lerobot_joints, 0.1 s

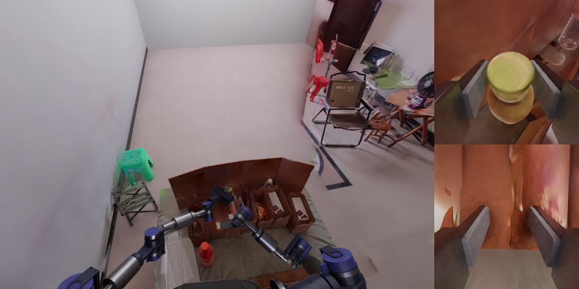R joints 124 -85 -120 -90 8 101 38, 438 -125 155, 35 1 -94, 12 -99 4, 37. L joints 34 100 -7 -32 -12 21 -58, 680 -146 175, 61 -55 -57, -67 -74 -1, 37. Camera -60 -16 1464, 69 -4 -73, -8 -100 -2
{"right_j1.pos": 123.7, "right_j2.pos": -85.2, "right_j3.pos": -120.2, "right_j4.pos": -90.5, "right_j5.pos": 8.0, "right_j6.pos": 101.3, "right_j7.pos": 38.4, "right_grip.pos": 41, "left_j1.pos": 33.9, "left_j2.pos": 100.1, "left_j3.pos": -7.3, "left_j4.pos": -32.0, "left_j5.pos": -12.3, "left_j6.pos": 20.7, "left_j7.pos": -58.1, "left_grip.pos": 42}

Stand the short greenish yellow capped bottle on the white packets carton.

{"right_j1.pos": 123.7, "right_j2.pos": -85.2, "right_j3.pos": -120.2, "right_j4.pos": -90.5, "right_j5.pos": 8.0, "right_j6.pos": 101.3, "right_j7.pos": 38.4, "right_grip.pos": 40, "left_j1.pos": 33.8, "left_j2.pos": 100.0, "left_j3.pos": -7.2, "left_j4.pos": -32.1, "left_j5.pos": -13.4, "left_j6.pos": 20.6, "left_j7.pos": -57.4, "left_grip.pos": 0}
